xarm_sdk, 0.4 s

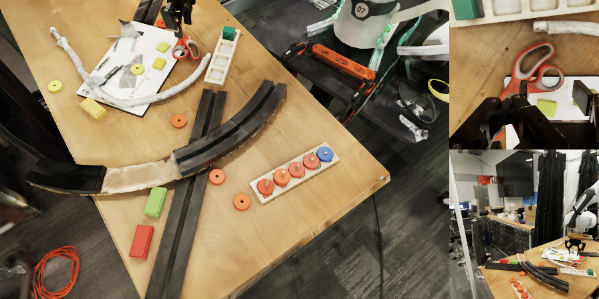R 430 -287 93, 2 6 -100, 91 42 4, 49. Camera 800 242 635, -32 -33 -89, -71 70 0
arm.set_servo_cartesian([430.3, -287.2, 93.4, 177.6, -2.4, 115.2])
arm.set_gripper_position(504)

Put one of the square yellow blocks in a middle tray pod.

arm.set_servo_cartesian([458.6, -334.1, 70.1, 179.5, -0.7, 106.7])
arm.set_gripper_position(499)
